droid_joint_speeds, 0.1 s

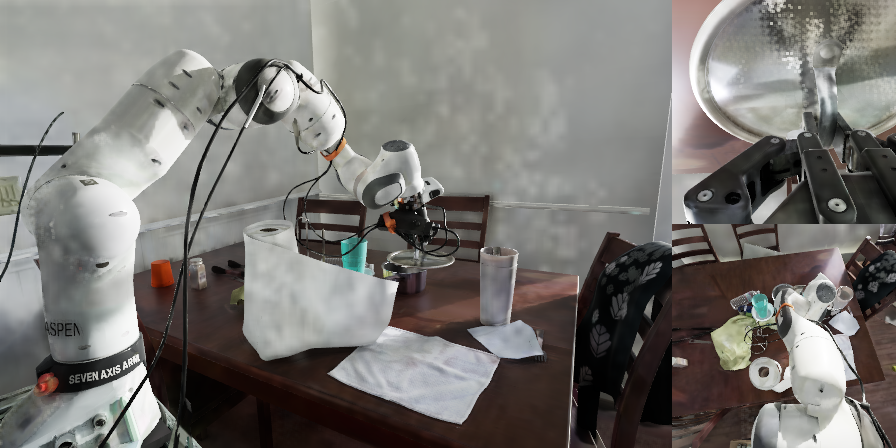R joints 0 43 -1 -88 26 161 -36, 826 -12 180, 50 13 -85, -23 97 1, 13. Camera -118 -631 478, 68 70 -20, 71 -70 -3

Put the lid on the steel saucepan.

[0.25, 0.57, -0.09, 0.86, -0.16, -0.24, 0.35, 1.00]
